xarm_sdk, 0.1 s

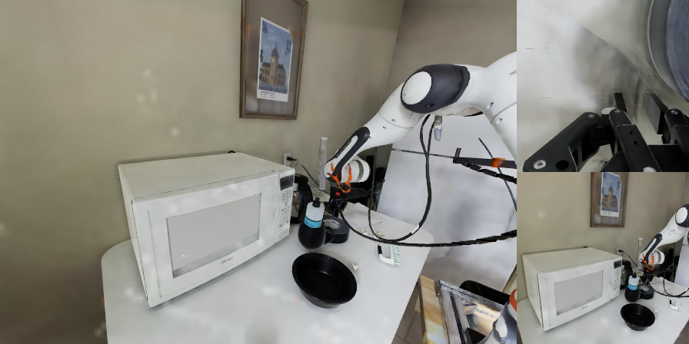R 441 457 24, 0 0 -100, -86 51 0, 28. Camera -464 259 495, 76 58 -29, 61 -79 4
arm.set_servo_cartesian([441.1, 456.8, 23.5, 179.7, -0.1, -120.6])
arm.set_gripper_position(269)

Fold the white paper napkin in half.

arm.set_servo_cartesian([443.6, 461.3, 14.3, 179.8, 0.0, -120.6])
arm.set_gripper_position(0)
